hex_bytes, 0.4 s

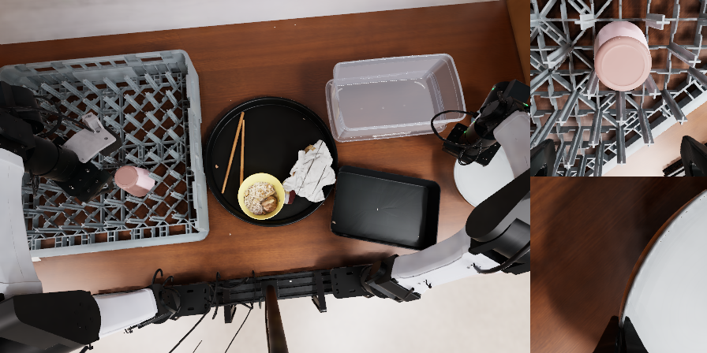R 508 720 193, 30 95 -5, 77 -28 -58, 3. L -351 584 112, 0 100 -1, 78 -1 -62, 77. Camera 778, 0 98 19, 100 0 0

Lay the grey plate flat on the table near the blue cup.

8217C38D07FE846810FFF8008008008008008002DD
